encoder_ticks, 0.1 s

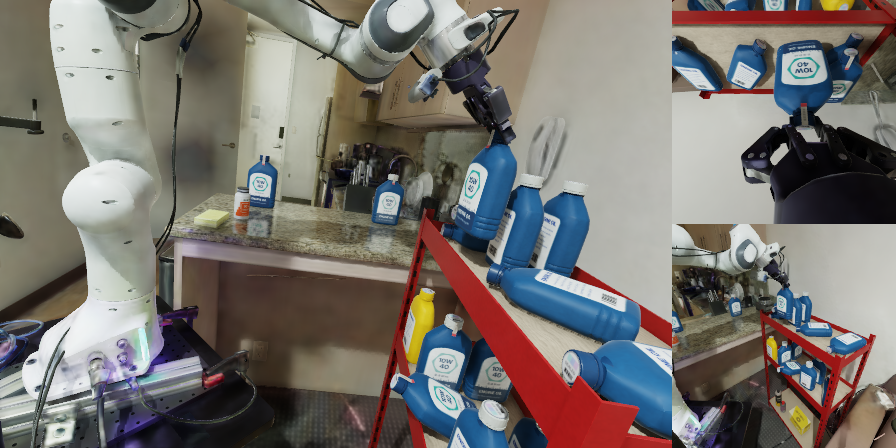R joints -31 -8 -10 -109 -15 144 17, 499 -465 378, 43 -56 -71, 79 62 -1, 37. Camera -196 -661 342, 75 61 -27, 66 -74 15
1693,1959,1936,812,1881,3689,2245,37

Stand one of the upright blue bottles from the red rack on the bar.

1699,1938,1937,796,1895,3692,2226,0
